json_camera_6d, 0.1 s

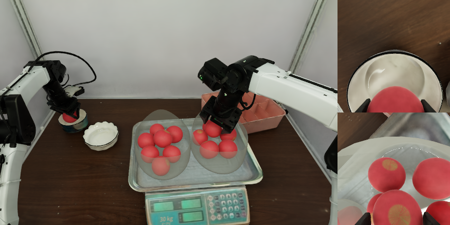R 148 43 693, -8 55 83, 82 51 -26, 60. L -409 10 899, 7 63 77, 92 25 -29, 56. Camera 657, 0 -77 -64
{"right": {"position": [0.148, 0.043, 0.693], "rotation": [0.573, -0.657, 0.489, 0.816, 0.515, -0.264], "gripper": 0.060}, "left": {"position": [-0.409, 0.010, 0.899], "rotation": [0.378, -0.736, 0.562, 0.923, 0.253, -0.290], "gripper": 0.056}}

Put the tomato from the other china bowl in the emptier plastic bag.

{"right": {"position": [0.146, 0.013, 0.649], "rotation": [0.567, -0.655, 0.499, 0.813, 0.542, -0.214], "gripper": 0.062}, "left": {"position": [-0.396, -0.051, 0.848], "rotation": [0.442, -0.836, 0.325, 0.879, 0.332, -0.342], "gripper": 0.054}}
